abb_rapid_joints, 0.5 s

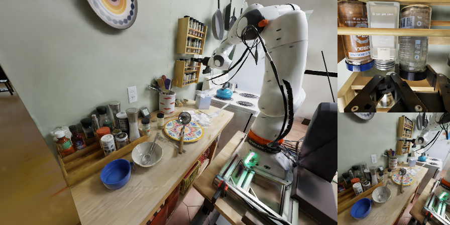R joints -8 18 -33 -105 129 120 -131, 710 -359 439, 99 10 9, -9 100 -1, 49. Camera 7 633 457, 63 -63 -45, -69 -73 5
MoveAbsJ [-7.9,17.8,-32.7,-105.4,129.4,119.8,-131.3], vmax, fine, tool0;
g_MoveTo 49.1;

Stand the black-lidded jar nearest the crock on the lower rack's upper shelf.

MoveAbsJ [-7.8,17.5,-32.7,-105.9,129.5,119.5,-131.6], vmax, fine, tool0;
g_MoveTo 9.3;
